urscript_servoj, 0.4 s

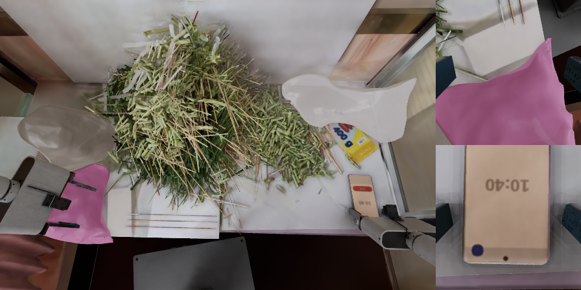R joints -124 53 132 -102 53 69 -13, 307 -656 17, 42 -9 -91, -19 -98 1, 94. L joints -135 -84 147 -75 -55 90 62, 456 188 144, -12 -27 -96, -91 41 0, 94. Torso joints 283. Base. Camera 332 -197 776, 35 -3 -94, -16 -99 -3
servoj([-2.1632, 0.9222, 2.2965, -1.7849, 0.9326, 1.1988, -0.2249]) # right
rq_move(0) # right
servoj([-2.3529, -1.4645, 2.5639, -1.3129, -0.9553, 1.5659, 1.0742]) # left
rq_move(0) # left
set_torso([0.283])
set_base([0.000, 0.000, 0.0000])

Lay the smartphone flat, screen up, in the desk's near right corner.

servoj([-2.1878, 0.9050, 2.3477, -1.8471, 0.9555, 1.2563, -0.1913]) # right
rq_move(2) # left
set_base([0.000, 0.000, -0.0004])
